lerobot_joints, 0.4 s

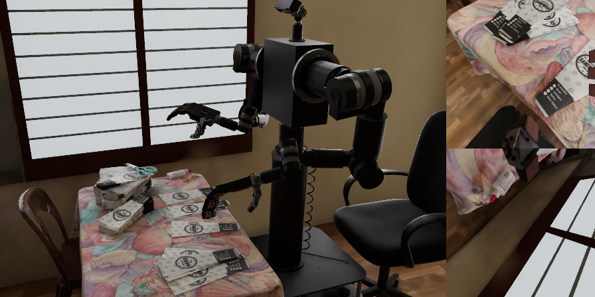R joints 95 -78 -132 -109 -90 86 63, 353 -473 239, 93 1 -38, 1 -100 0, 117, tips -37 84 168, 68 210 227, 65 238 202, 65 258 170. L joints 97 101 102 100 150 40 69, 318 180 77, -22 -58 -78, -92 -15 36, 117, tips -33 -92 163, 55 -217 211, 50 -244 186, 47 -261 153. Camera 947 1677 957, -32 -88 -34, -94 34 0
{"right_j1.pos": 95.1, "right_j2.pos": -78.3, "right_j3.pos": -132.5, "right_j4.pos": -108.6, "right_j5.pos": -90.4, "right_j6.pos": 86.3, "right_j7.pos": 62.8, "right_grip.pos": 100, "right_thumb_x.pos": -37.0, "right_thumb_y.pos": 84.3, "right_thumb_z.pos": 167.6, "right_index_x.pos": 67.9, "right_index_y.pos": 210.1, "right_index_z.pos": 226.7, "right_middle_x.pos": 65.3, "right_middle_y.pos": 238.2, "right_middle_z.pos": 202.2, "right_ring_x.pos": 65.5, "right_ring_y.pos": 257.5, "right_ring_z.pos": 169.9, "left_j1.pos": 97.0, "left_j2.pos": 101.1, "left_j3.pos": 102.1, "left_j4.pos": 99.5, "left_j5.pos": 150.4, "left_j6.pos": 40.5, "left_j7.pos": 68.6, "left_grip.pos": 96, "left_thumb_x.pos": -32.8, "left_thumb_y.pos": -92.1, "left_thumb_z.pos": 163.1, "left_index_x.pos": 54.5, "left_index_y.pos": -217.0, "left_index_z.pos": 210.8, "left_middle_x.pos": 49.8, "left_middle_y.pos": -243.7, "left_middle_z.pos": 185.7, "left_ring_x.pos": 46.6, "left_ring_y.pos": -260.8, "left_ring_z.pos": 152.9}

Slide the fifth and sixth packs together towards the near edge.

{"right_j1.pos": 95.1, "right_j2.pos": -78.3, "right_j3.pos": -132.5, "right_j4.pos": -108.6, "right_j5.pos": -90.4, "right_j6.pos": 86.3, "right_j7.pos": 62.8, "right_grip.pos": 100, "right_thumb_x.pos": -37.3, "right_thumb_y.pos": 84.5, "right_thumb_z.pos": 166.9, "right_index_x.pos": 67.8, "right_index_y.pos": 210.1, "right_index_z.pos": 226.7, "right_middle_x.pos": 64.9, "right_middle_y.pos": 238.1, "right_middle_z.pos": 202.2, "right_ring_x.pos": 64.8, "right_ring_y.pos": 257.4, "right_ring_z.pos": 169.9, "left_j1.pos": 101.5, "left_j2.pos": 100.1, "left_j3.pos": 101.2, "left_j4.pos": 101.8, "left_j5.pos": 149.7, "left_j6.pos": 37.4, "left_j7.pos": 68.5, "left_grip.pos": 96, "left_thumb_x.pos": -33.1, "left_thumb_y.pos": -92.0, "left_thumb_z.pos": 163.2, "left_index_x.pos": 54.1, "left_index_y.pos": -216.8, "left_index_z.pos": 210.8, "left_middle_x.pos": 49.4, "left_middle_y.pos": -243.6, "left_middle_z.pos": 185.6, "left_ring_x.pos": 46.3, "left_ring_y.pos": -260.7, "left_ring_z.pos": 152.9}
